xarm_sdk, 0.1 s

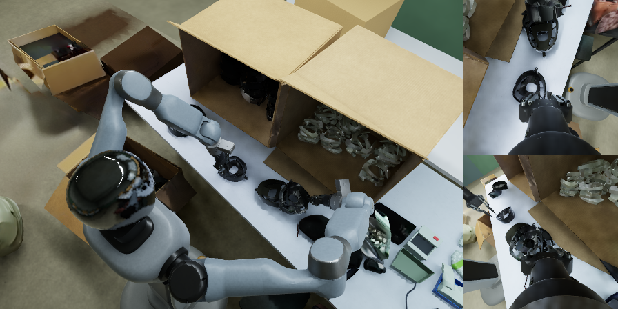R 584 -317 90, 14 53 -84, 77 -59 -24, 23. L 464 63 63, 7 -22 -97, -97 -23 -1, 22. Camera -16 -362 1276, 40 33 -85, 63 -78 0
right.set_servo_cartesian([584.2, -316.8, 89.8, -163.9, -29.5, 44.5])
right.set_gripper_position(192)
left.set_servo_cartesian([463.5, 62.9, 62.8, -179.1, -13.0, -76.9])
left.set_gripper_position(183)

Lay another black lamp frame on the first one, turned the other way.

right.set_servo_cartesian([584.0, -306.2, 76.2, -163.6, -29.2, 44.3])
right.set_gripper_position(191)
left.set_servo_cartesian([473.3, 107.2, 88.4, -178.7, -13.1, -77.9])
left.set_gripper_position(185)
